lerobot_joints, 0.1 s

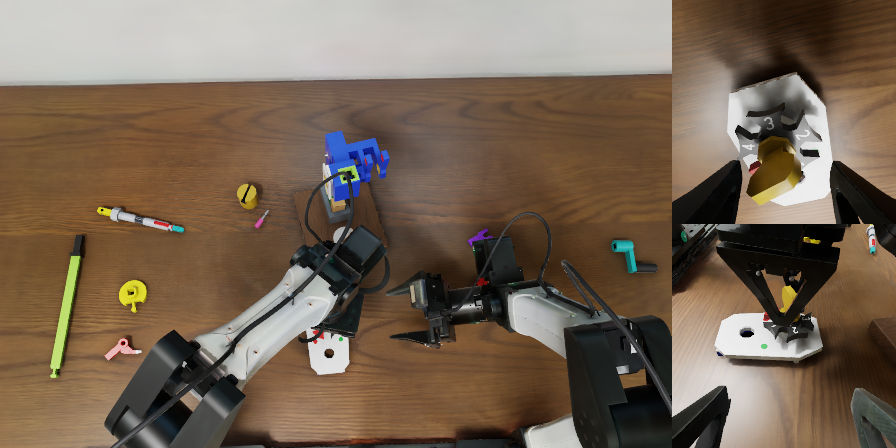R joints 8 97 34 -12 -67 -74, 231 -64 80, -2 93 -38, 100 2 1, 69. L joints -42 101 66 -55 1 -28, 229 46 68, 0 -1 -100, -23 -97 1, 49. Camera 50 42 932, 38 -1 -93, -3 -100 0
{"right_j1.pos": 7.7, "right_j2.pos": 96.8, "right_j3.pos": 33.8, "right_j4.pos": -11.7, "right_j5.pos": -67.2, "right_j6.pos": -74.2, "right_grip.pos": 77, "left_j1.pos": -42.1, "left_j2.pos": 100.8, "left_j3.pos": 65.6, "left_j4.pos": -54.9, "left_j5.pos": 0.7, "left_j6.pos": -28.4, "left_grip.pos": 54}

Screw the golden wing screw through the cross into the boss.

{"right_j1.pos": 7.7, "right_j2.pos": 96.8, "right_j3.pos": 33.8, "right_j4.pos": -11.7, "right_j5.pos": -67.2, "right_j6.pos": -74.2, "right_grip.pos": 78, "left_j1.pos": -41.2, "left_j2.pos": 100.3, "left_j3.pos": 64.4, "left_j4.pos": -54.4, "left_j5.pos": 0.6, "left_j6.pos": -60.9, "left_grip.pos": 54}
